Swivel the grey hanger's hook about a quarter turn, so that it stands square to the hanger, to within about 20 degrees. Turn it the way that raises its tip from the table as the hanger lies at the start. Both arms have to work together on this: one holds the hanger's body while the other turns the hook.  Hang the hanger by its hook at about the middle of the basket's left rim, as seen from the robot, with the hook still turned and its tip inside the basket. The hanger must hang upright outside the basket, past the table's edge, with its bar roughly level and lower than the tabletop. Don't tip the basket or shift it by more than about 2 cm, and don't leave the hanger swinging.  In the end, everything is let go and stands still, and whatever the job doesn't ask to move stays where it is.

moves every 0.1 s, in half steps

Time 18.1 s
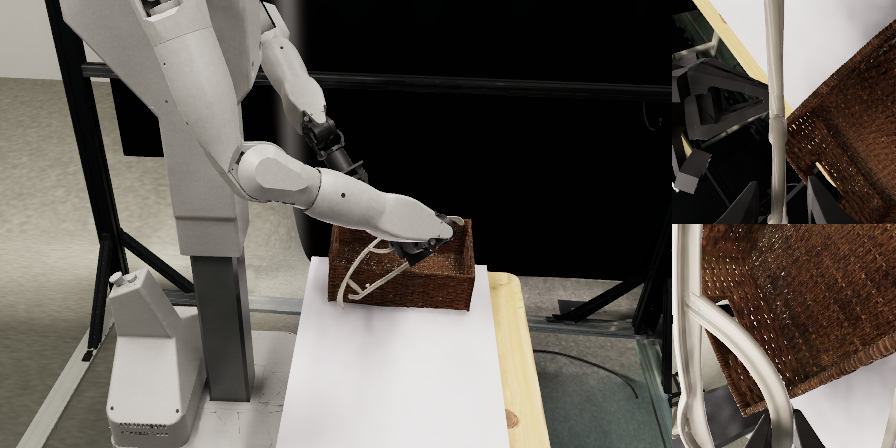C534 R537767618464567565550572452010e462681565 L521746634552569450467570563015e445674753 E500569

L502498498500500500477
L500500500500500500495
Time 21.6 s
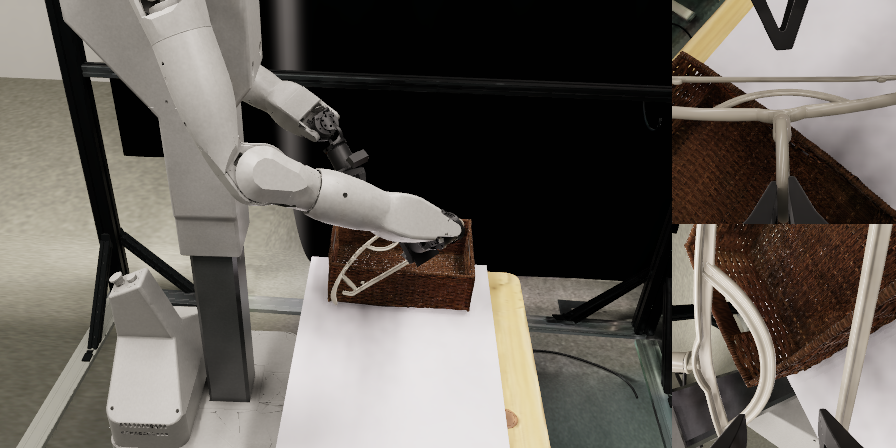C534 R540760608464567565549573452034e462678557 L521744635546571446415516449005e411686729 E500569

R496480426 L520458531502524506496
R493486434 L526456537504524506496
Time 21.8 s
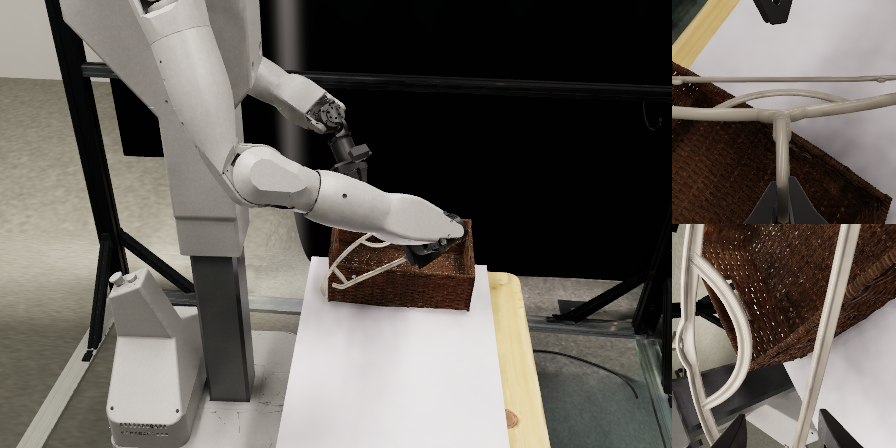C534 R541757602465567565549573452034e462677553 L521740637538572442410513457005e416685734 E500569

R491492438e491480448 L534452548510524505496
R485498447e492482450 L530448549512530509496
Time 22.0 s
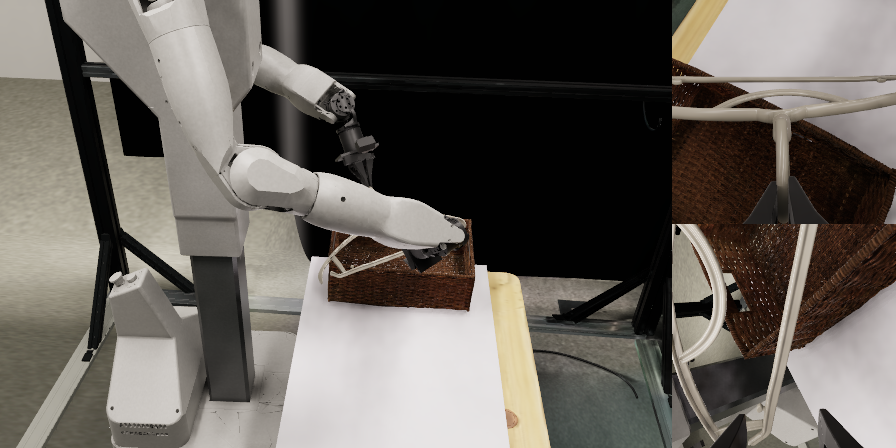C534 R539756598464566566549573453034e461675548 L524736641530576442407511466005e423683740 E500569

R490502460 L530458537508520504496
R499500478 L532462542514518503496
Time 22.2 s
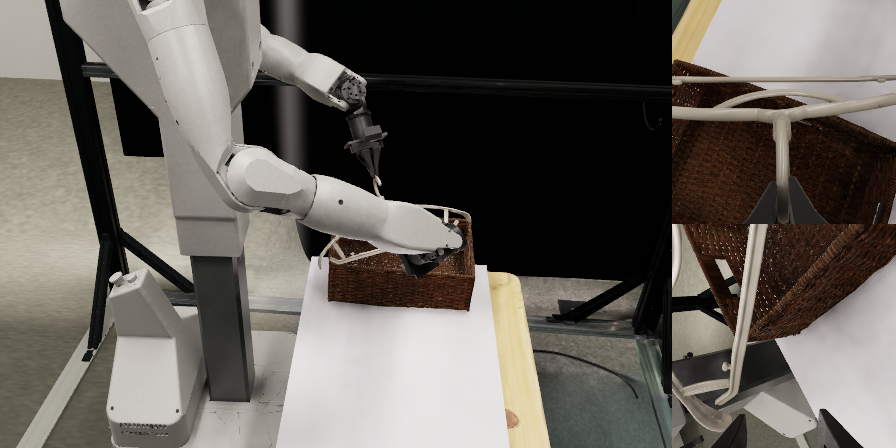C534 R538757593464567565548573452034e460674545 L528732646525578443404511473005e430680746 E500569

R500500494 L522464545520522509496
L515468529514518505496
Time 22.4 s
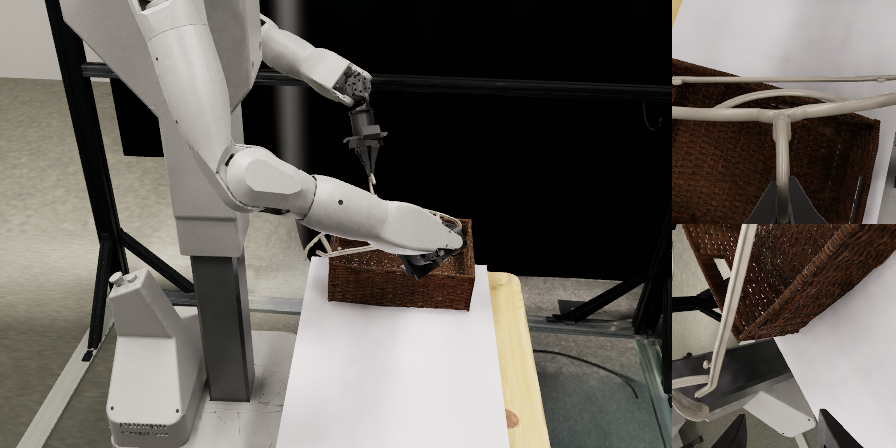C534 R538756593464567565549573451034e460674545 L526730648515582445402506483005e436678749 E500569

L542462548518514499496
Re505490488 L539466558526518503496
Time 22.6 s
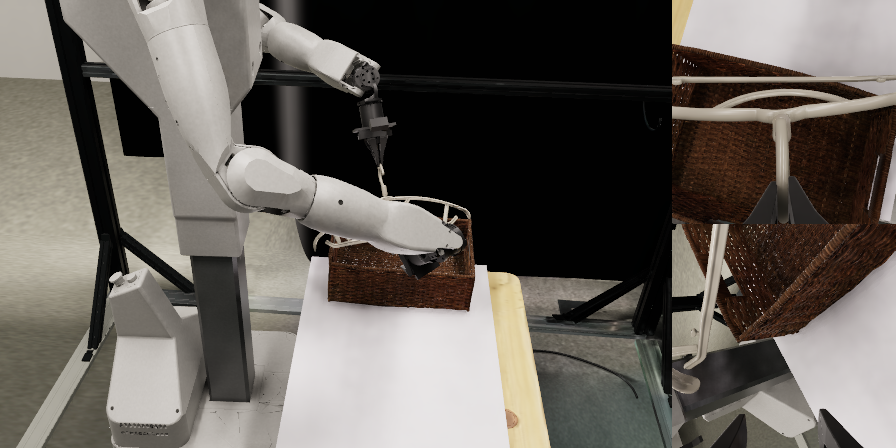C534 R538757594465567565549573452034e460674545 L529728652513586450401507487006e442675753 E500569

Re507490486 L522474541520514505496
R500498496 L541472552524510501496
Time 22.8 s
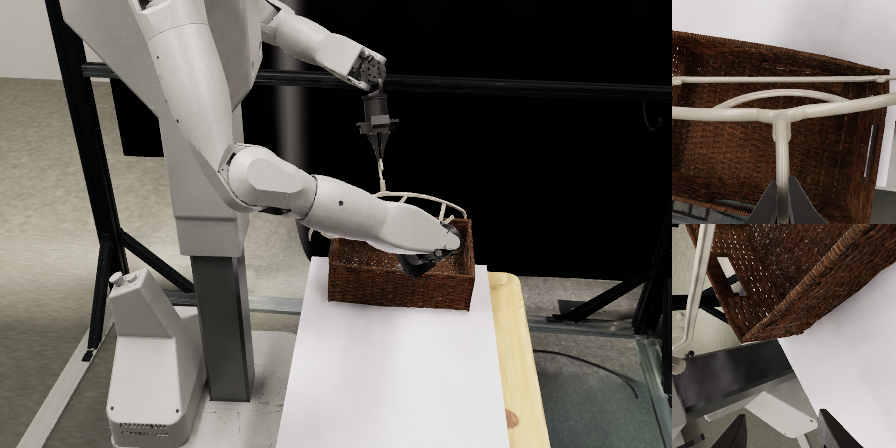C534 R537757595464566565549573452034e461674544 L531726657509590456400506493006e449671756 E500569

R508496492 L539476562530514502496
R504498496 L528480543522512501496
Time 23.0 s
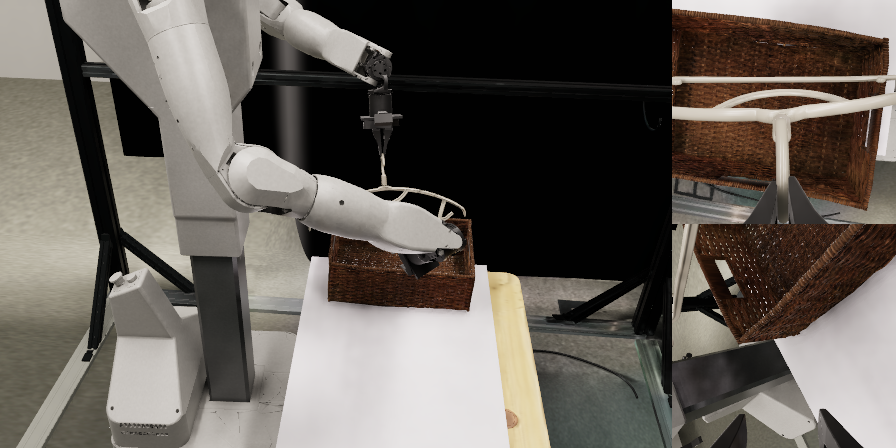C534 R538756594465567565549573452034e461673544 L533724661505593464400504499006e454668758 E500569

L543482554524508499496
L539490564530510503496e551472510
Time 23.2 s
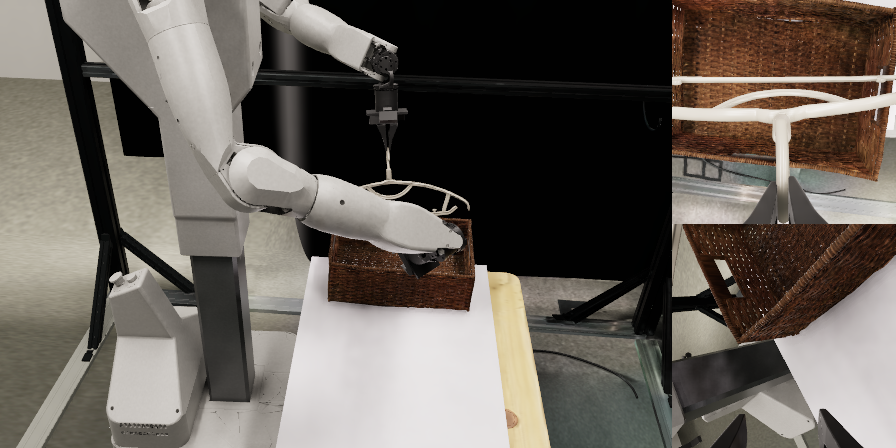C534 R538756594465567565549573452034e461673544 L536724666503596472400503502006e459665759 E500569

L530492547522506501496e534484502
Re507490488 L534498544524506499496
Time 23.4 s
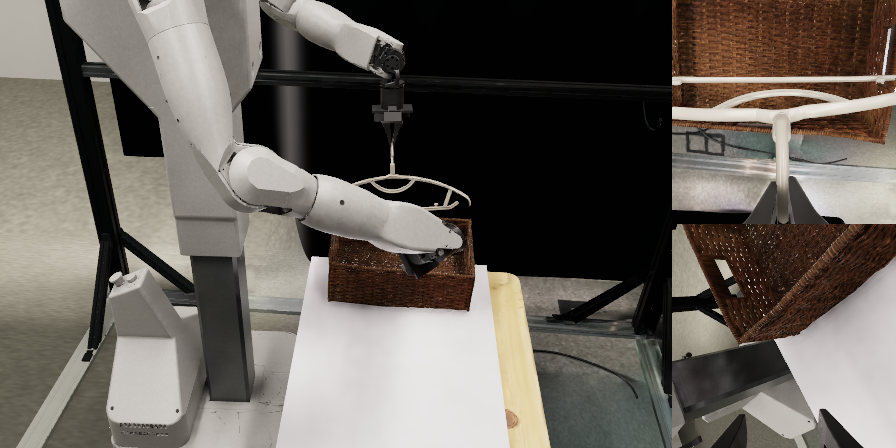C534 R538757594464567565549573452034e461673543 L539723671502598481400503505006e463663760 E500569

Re507488486 L529512553530508503496
R504498494 L526508541524506501496
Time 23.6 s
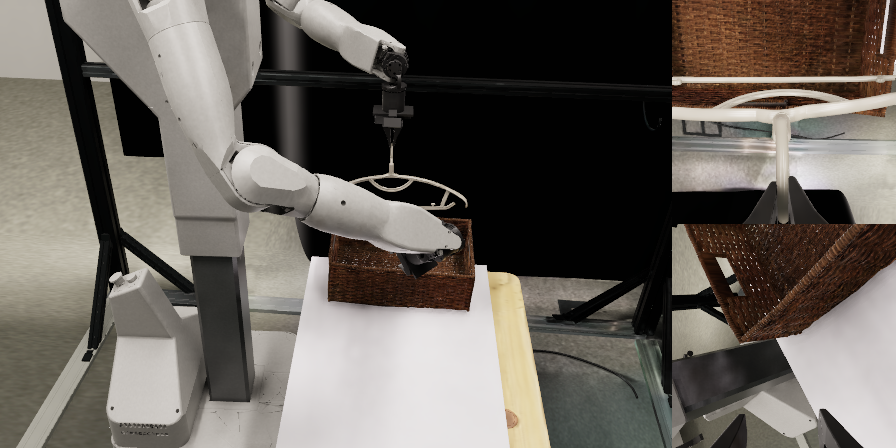C534 R538757594464567565549573452034e462672542 L539726676499600491400500509006e466661760 E500569

R504498496 L534512542524504497496
L534526548532506498496e529496483
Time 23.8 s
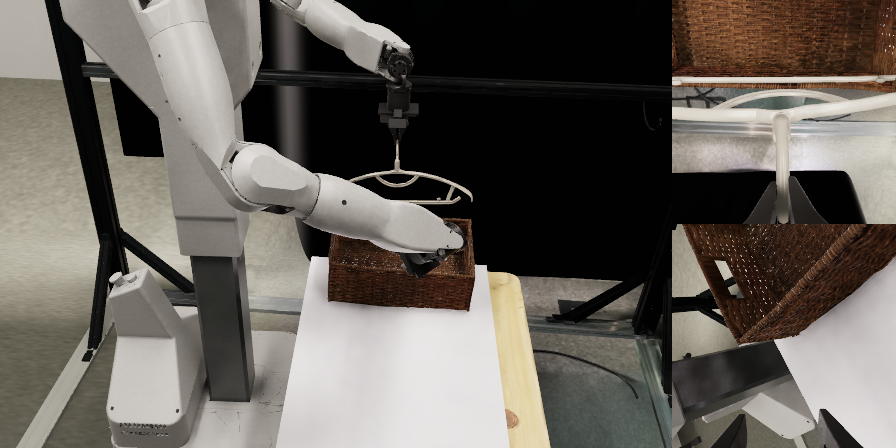C534 R539756594465567565549573452034e462672542 L543726679501600496400501509005e469660760 E500569

R494504502 L524524535524504501496e519504483
L517534521522504501496
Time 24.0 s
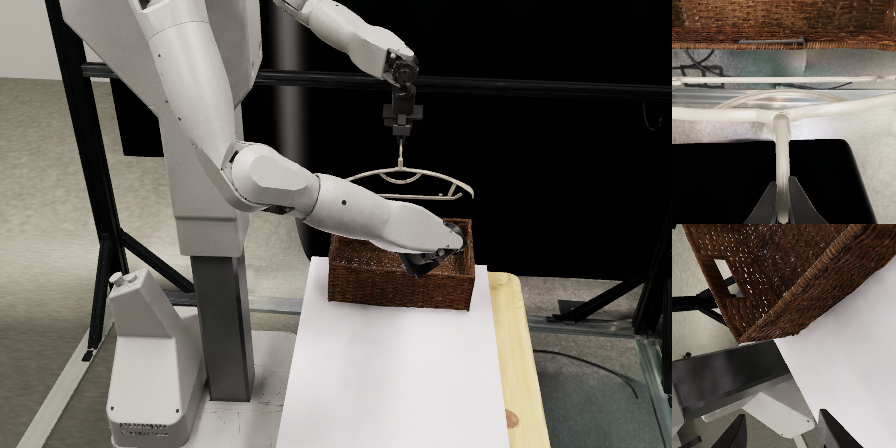C534 R538757594464567565549573452034e462672542 L546731686501600510401500511005e472660758 E500569

L513548519528506501496
L517536517522504499496
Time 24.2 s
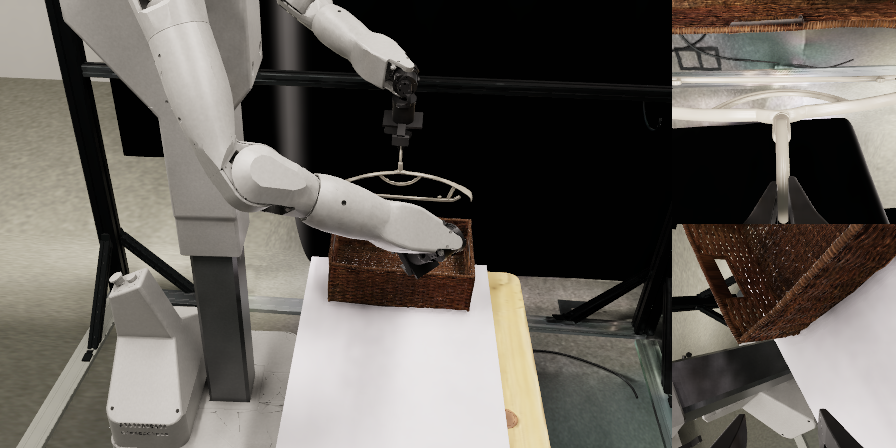C534 R538757594464567565549573452034e462672542 L546736688500598520401498513005e474660756 E500569

Re508490490 L516534509506500500496
Re507490488 L516548509
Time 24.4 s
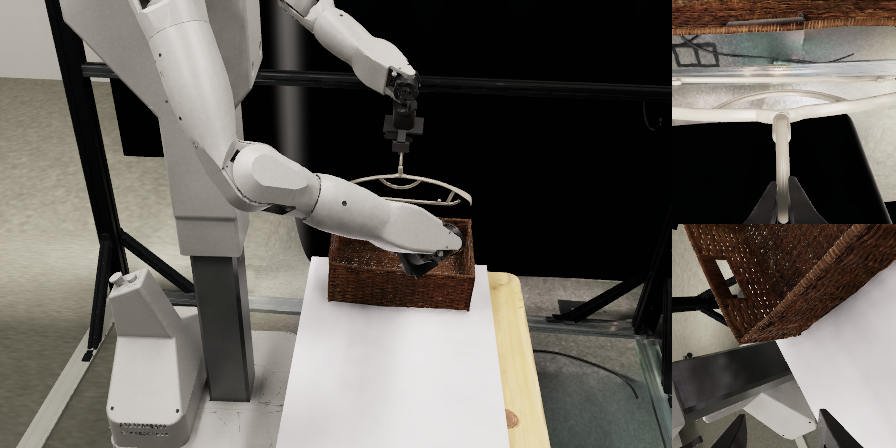C534 R537757595464567565549573452034e462671541 L548739688501598521401498514005e475661754 E500569

R504496496 L513542513
R506496498 L496552508
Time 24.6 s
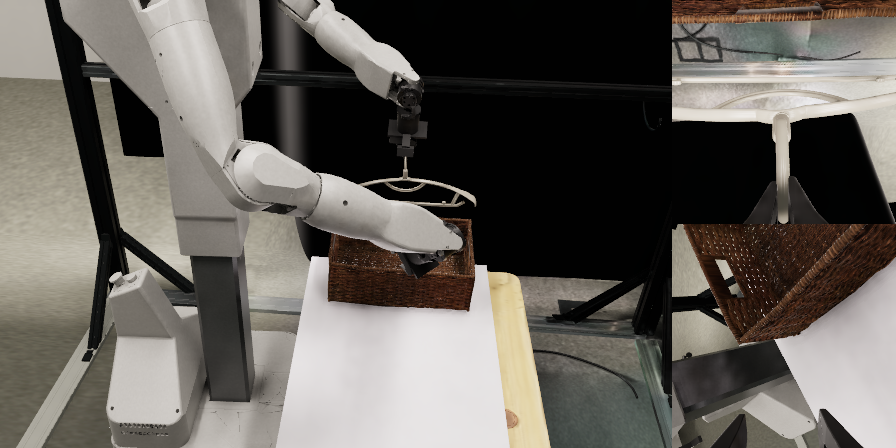C534 R538757594464567565549573452034e463671541 L550743691502598521401499513005e474662753 E500569

L500562500
R496502504 L500550500e483530471
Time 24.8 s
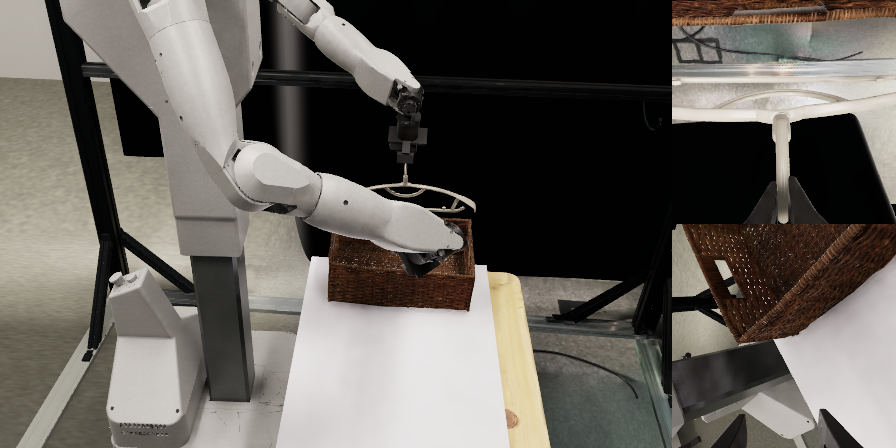C534 R538756594465567565549573452034e463671541 L550750692501598521401498513005e473664751 E500569

L494552492e480532467
L498558492
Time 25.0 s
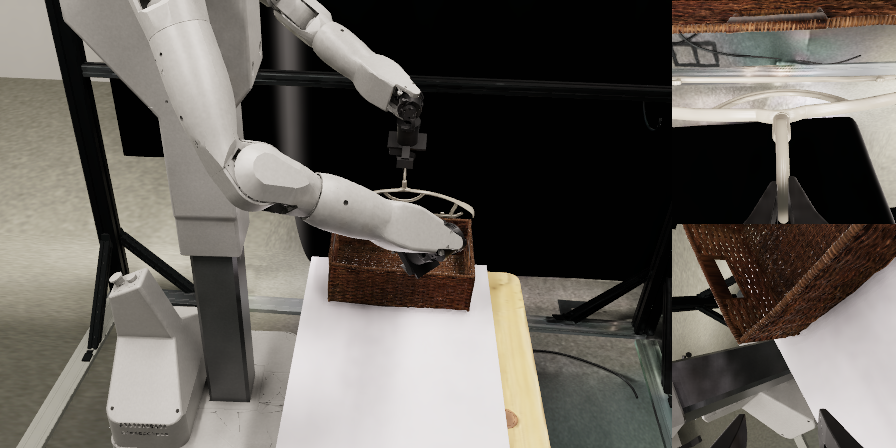C534 R538756594464567565549573452034e463671541 L551754692501598521401498513005e471667748 E500569

L498550494
L494542492
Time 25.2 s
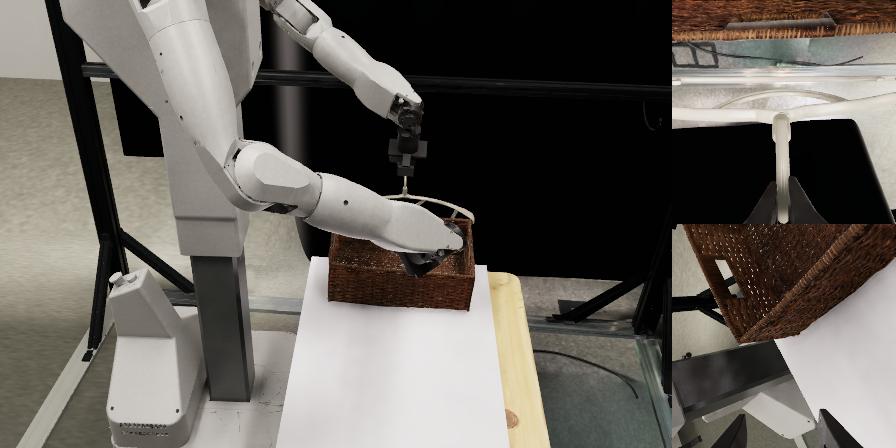C534 R538756594464567565549573452034e463671540 L551759692501598521401498513005e471669745 E500569

L498538490
Re506492490 L498538492
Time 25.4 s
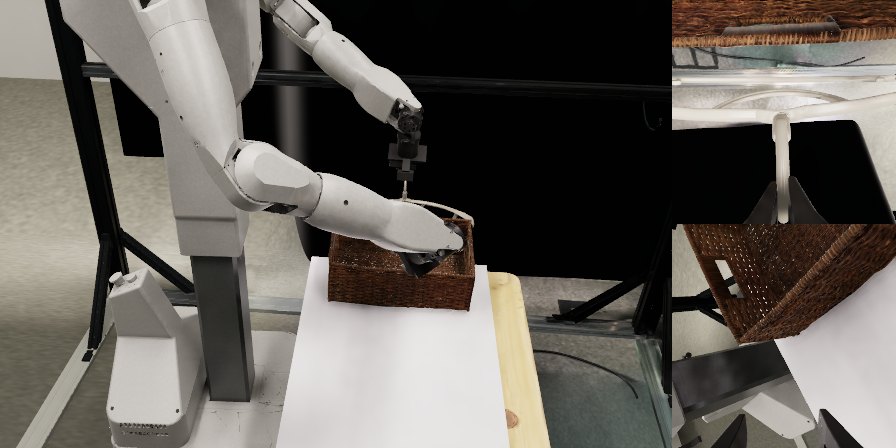C534 R538757594464567565549573452034e463670540 L551762692501598521401498512005e471670743 E500569

Re506490490 L497530488
R502498496 L495524488
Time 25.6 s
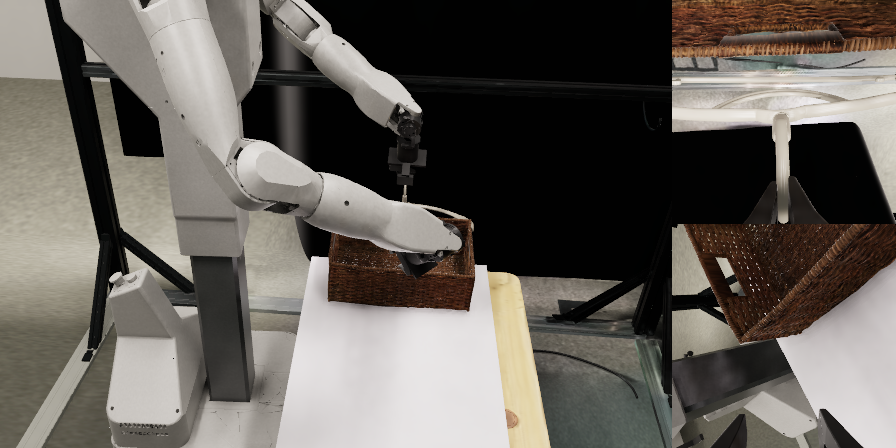C534 R538757594464567565549573452034e464670539 L551765691501598521401498513005e471671742 E500569

R504496496 L498520490e489514481
L498518494e489514483
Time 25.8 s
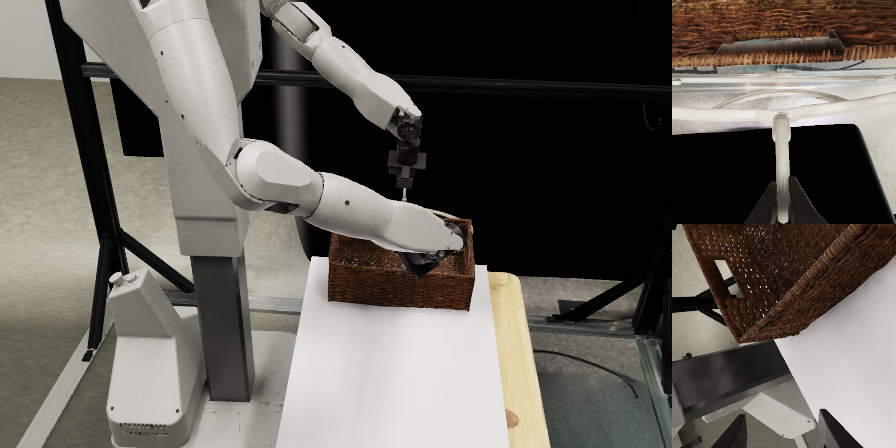C534 R538756594465567565549573452034e464670539 L551767691501598521401498513005e470672740 E500569

L494518492
L496516492
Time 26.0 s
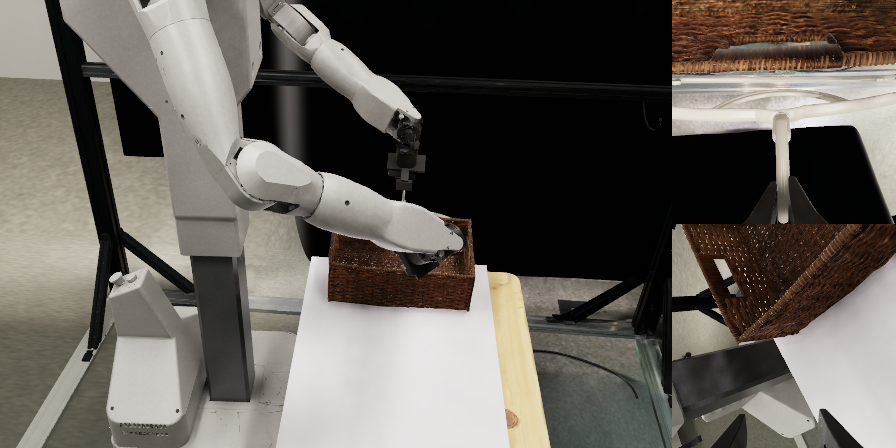C534 R538757594465567565549573452034e464670539 L550768691500598521401497512005e470673739 E500569

L500516494
L500510494
